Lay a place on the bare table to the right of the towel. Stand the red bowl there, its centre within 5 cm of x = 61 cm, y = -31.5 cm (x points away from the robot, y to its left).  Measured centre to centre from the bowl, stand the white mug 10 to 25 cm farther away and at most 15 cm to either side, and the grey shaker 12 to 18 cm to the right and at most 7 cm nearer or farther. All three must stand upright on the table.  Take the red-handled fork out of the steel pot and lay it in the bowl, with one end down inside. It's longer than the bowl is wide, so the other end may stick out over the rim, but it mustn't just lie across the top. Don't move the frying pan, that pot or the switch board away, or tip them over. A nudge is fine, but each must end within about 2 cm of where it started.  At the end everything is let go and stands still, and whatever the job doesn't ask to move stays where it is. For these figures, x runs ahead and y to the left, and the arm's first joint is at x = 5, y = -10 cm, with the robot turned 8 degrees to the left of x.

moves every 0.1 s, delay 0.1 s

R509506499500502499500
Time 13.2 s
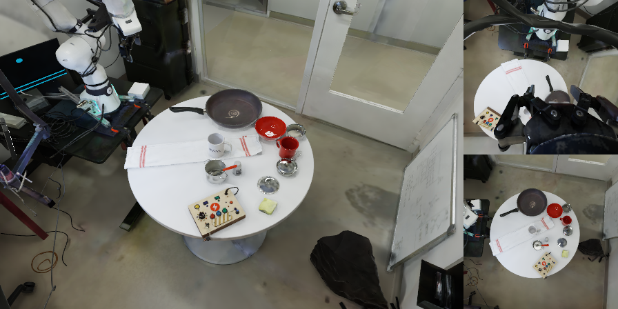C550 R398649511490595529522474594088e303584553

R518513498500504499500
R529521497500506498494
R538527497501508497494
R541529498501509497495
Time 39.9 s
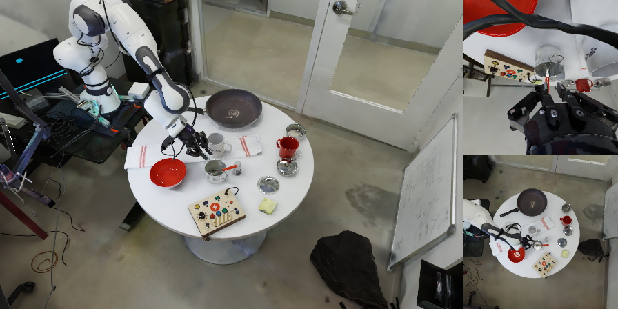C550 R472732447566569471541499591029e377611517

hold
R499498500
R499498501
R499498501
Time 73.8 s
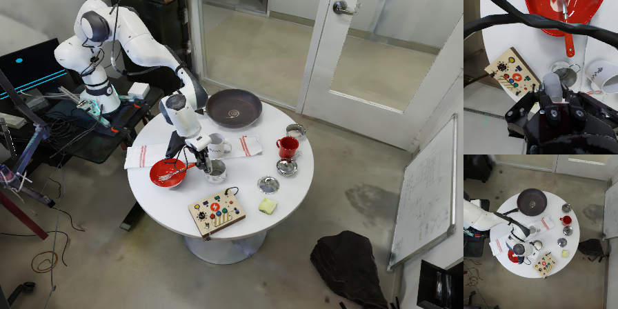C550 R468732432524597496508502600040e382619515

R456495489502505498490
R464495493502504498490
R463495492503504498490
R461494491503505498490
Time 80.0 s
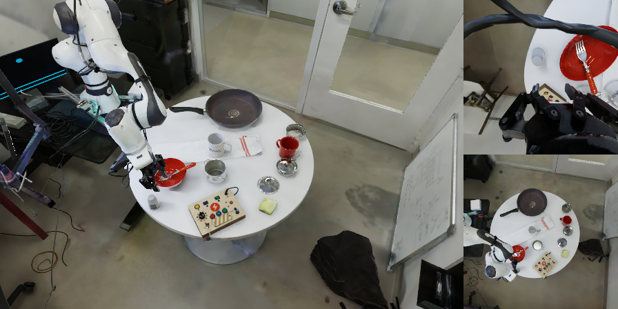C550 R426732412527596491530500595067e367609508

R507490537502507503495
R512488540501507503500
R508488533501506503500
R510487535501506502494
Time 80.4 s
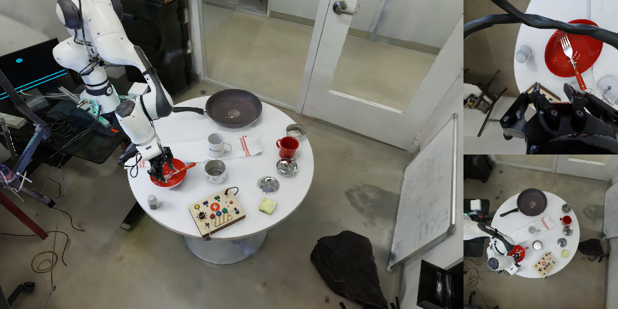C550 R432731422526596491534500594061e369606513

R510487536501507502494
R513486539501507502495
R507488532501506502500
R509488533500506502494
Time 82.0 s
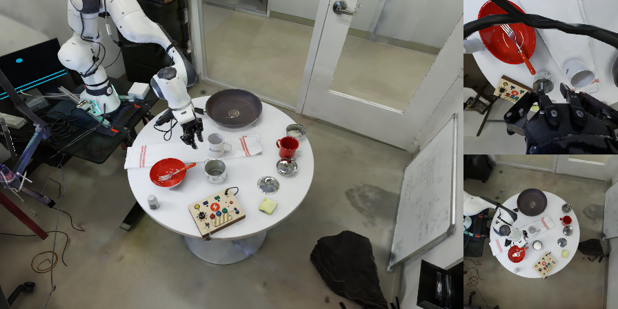C550 R460725459524596488545499589045e373600533

R506501524500504502495
R506502522500504502500
R506503520500504502500
R505504516499504502500
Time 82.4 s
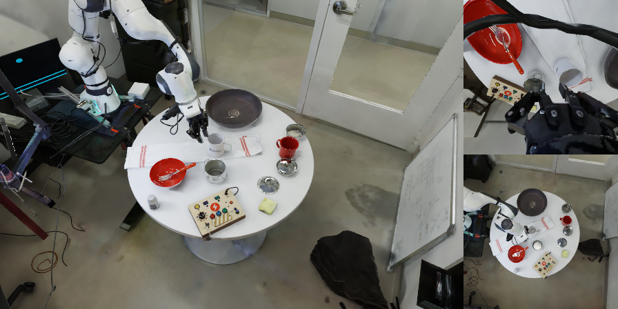C550 R465725467524596489546499589039e374600536

R503505512499504502500
R501506509499503502500
R500506507499503502500
R500505506499503502500
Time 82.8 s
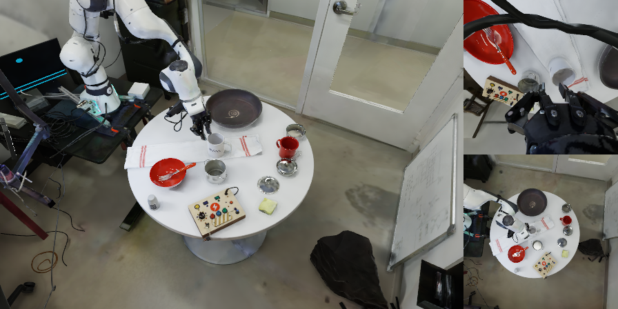C550 R467726471524596489547498588039e375601538

R501504506499503502500
R501504506499503502500
R501504505499503502500
R500503503499503502500
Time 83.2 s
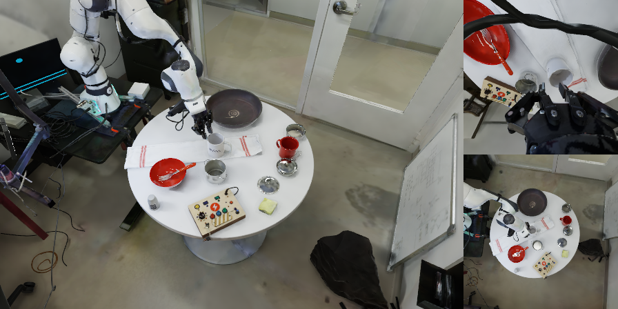C550 R469727474524596489547499588039e376601539

R499502500499503502500
R498502499499503501500
R498501498499503501500
R497501498499503502500
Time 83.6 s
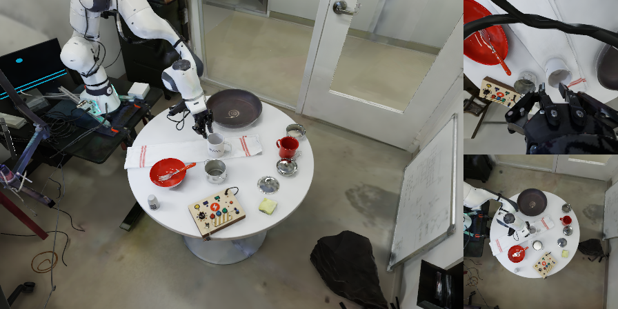C550 R469727474524596489547499588039e376601539

R497501499500503502500
R497501499
R498501499
R498501500
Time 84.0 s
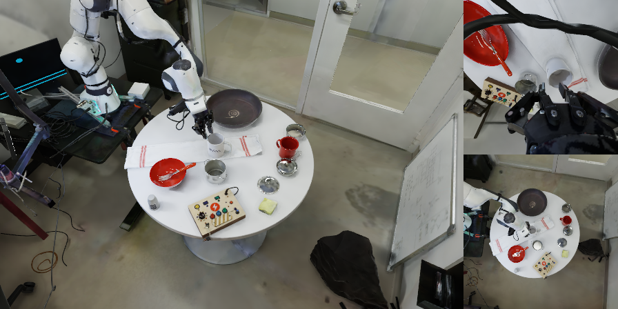C550 R469728474523596488549500587039e377601539

hold
hold
hold
hold
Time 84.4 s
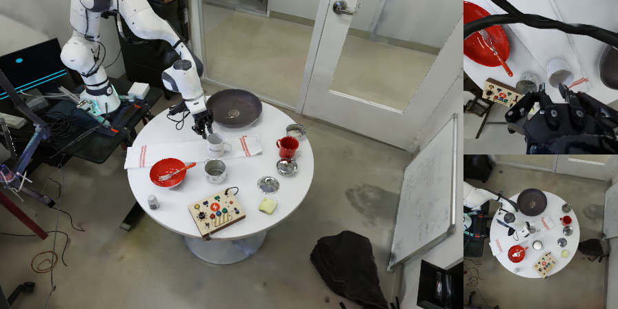C550 R469728474523597487549500587039e377602539

hold
hold
hold
hold
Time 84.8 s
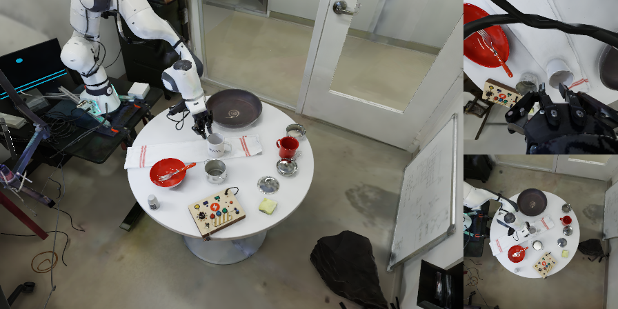C550 R468728474522597488549500587039e377602539

R502509498
R503519497
R506529495
R508533494
R510532493
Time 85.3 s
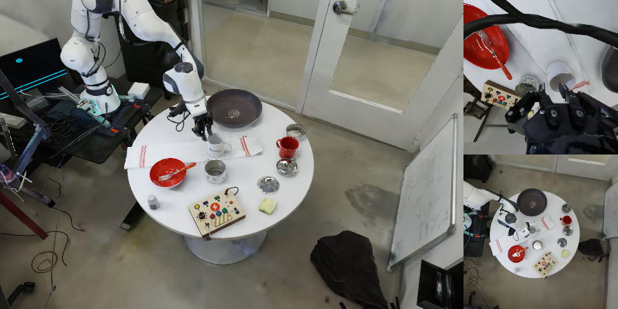C550 R468732474520597488549501587039e379604539

R511527492499499497500
R510519493499499496500
R510515494499499496500
R509512495500499496500
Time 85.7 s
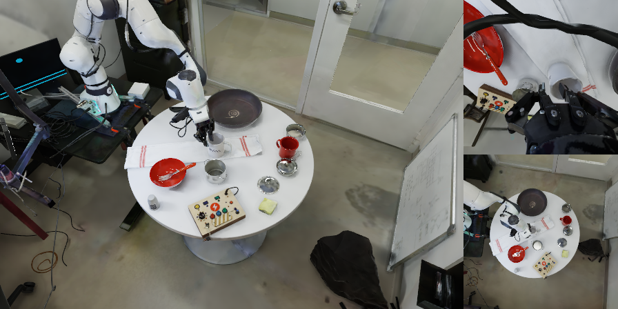C550 R469740473519597487550501587039e383608537

R509511495500498496500
R508511495500498496500
R508512494500498496500
R508512495499498496500
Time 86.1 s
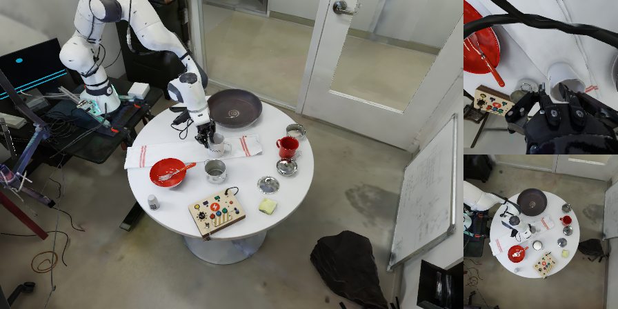C550 R470742473519597488550501587039e385610536

R507510495499498497500
R507507496499499497500
R506505497500499496500
R506503497500499496500
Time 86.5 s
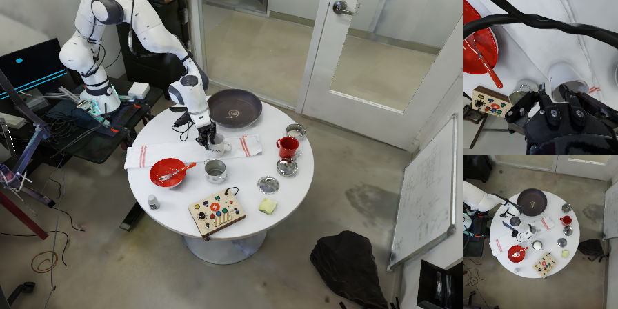C550 R470745472519597488550501587039e386612536

R505502497500499496500
R505502497500499496500
R503502497500498497500
R502502498
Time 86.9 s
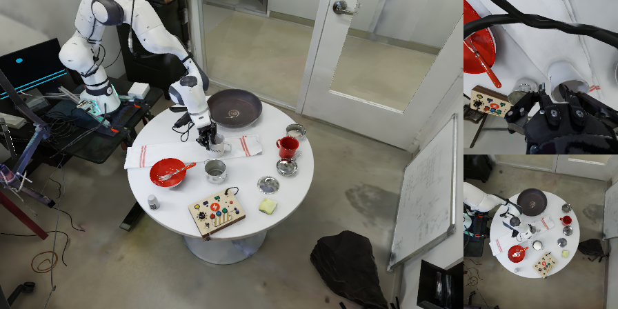C550 R471745472521597488550500587039e386612535

hold
hold
hold
R500500501500500500460
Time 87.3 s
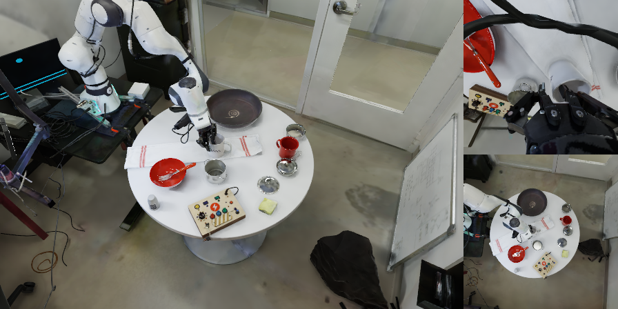C550 R472745471523597488549499587039e386612534

R499500500500500501460
R499500500499501501464
R499500500499501501474
R499500500499501501483
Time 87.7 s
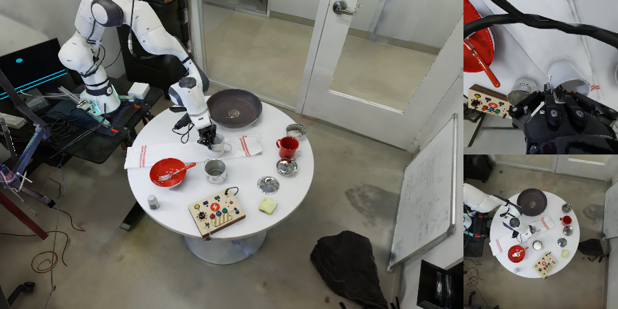C550 R472745471523597488548499587012e386612534

R499500500500501501492
R499500500500501501492
R499500500500501501492
hold
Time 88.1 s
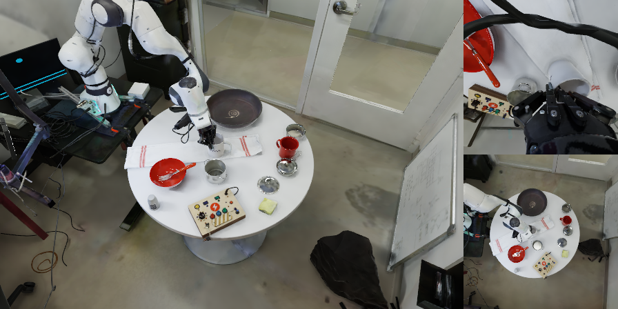C550 R472745472523597488548500588008e386613534

hold
hold
hold
R496492502
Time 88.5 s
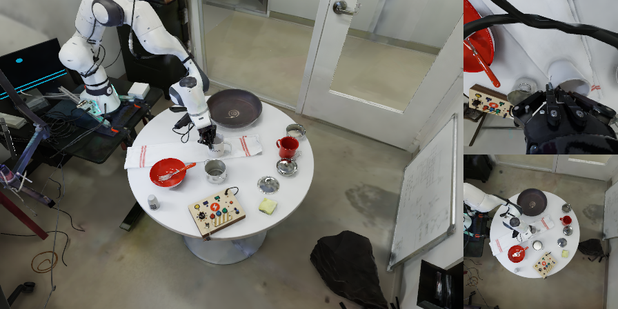C550 R472745471523597487549500587008e386613535

R492484504
R491466505
R490448507
R490432510
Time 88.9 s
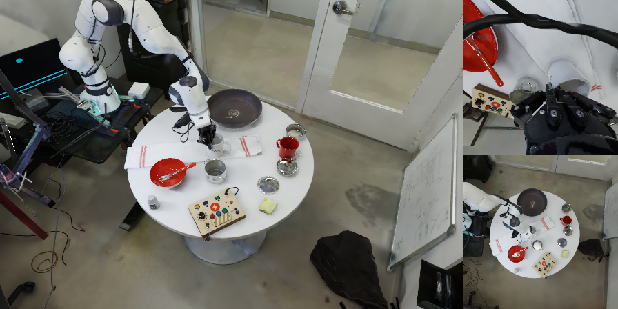C550 R471743470521597486550501587008e385611536

R489423512
R487430514
R486442514
R487463513
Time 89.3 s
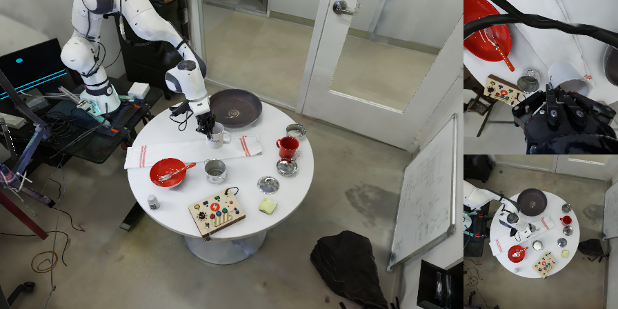C550 R471725470521597486550502587008e379603539

R488479512
R491489510
R492493509
R494492508
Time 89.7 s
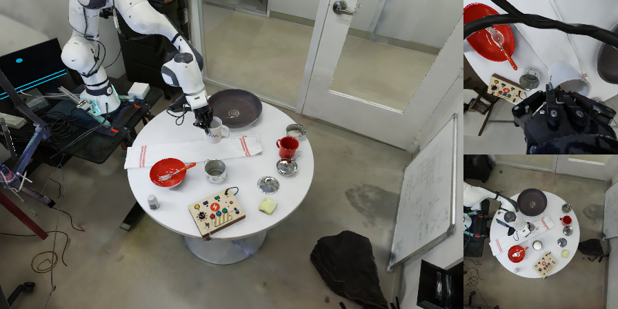C550 R470720471521597487550501587008e374599540

R495491507
R496490506
R497491505
R498494504
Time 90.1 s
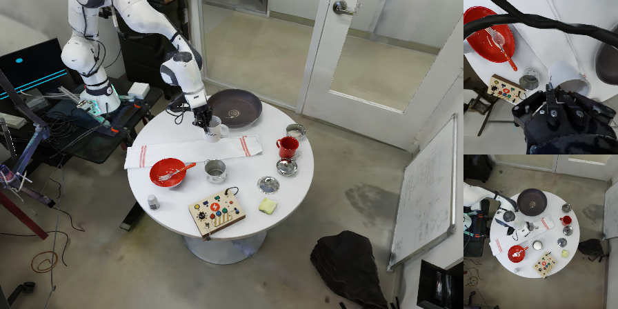C550 R469719473521597487549500587008e373598540

R499498502
hold
R502502500
R502502500
